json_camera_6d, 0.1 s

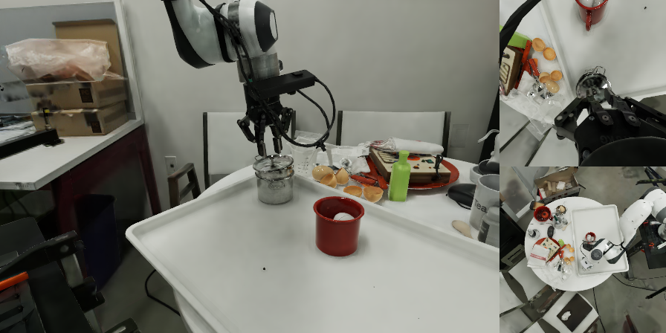R 48 -37 771, 16 91 38, -90 29 -32, 32. Camera 403, -6 -92 -39
{"arm": {"position": [0.048, -0.037, 0.771], "rotation": [0.401, 0.288, -0.870, -0.902, 0.289, -0.320], "gripper": 0.032}}

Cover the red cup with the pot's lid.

{"arm": {"position": [0.054, -0.027, 0.787], "rotation": [0.401, 0.305, -0.864, -0.901, 0.301, -0.312], "gripper": 0.032}}
